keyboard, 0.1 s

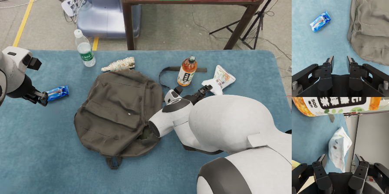R 267 793 354, 73 34 59, 26 -94 22, 62. L -362 603 239, 0 100 0, 97 0 -26, 30. Camera 876, 0 92 39, 100 0 0

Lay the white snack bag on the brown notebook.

R> d3 f2 w3 x6
